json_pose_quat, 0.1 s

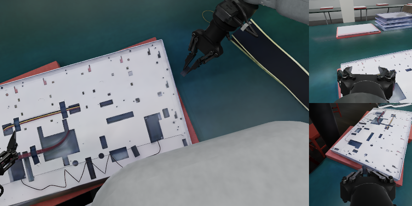R 352 -170 121, -32 56 -77, 87 50 0, 14. L 303 334 214, 80 -22 -56, -27 -96 0, 89. Camera 110 -7 1065, 18 -5 -98, -28 -96 0
{"right": {"position": [0.352, -0.170, 0.121], "rotation": [0.295, -0.470, -0.814, -0.173], "gripper": 0.014}, "left": {"position": [0.303, 0.334, 0.214], "rotation": [0.064, 0.875, -0.120, 0.465], "gripper": 0.089}}

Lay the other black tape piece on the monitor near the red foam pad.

{"right": {"position": [0.354, -0.130, 0.120], "rotation": [0.301, -0.472, -0.807, -0.190], "gripper": 0.007}}
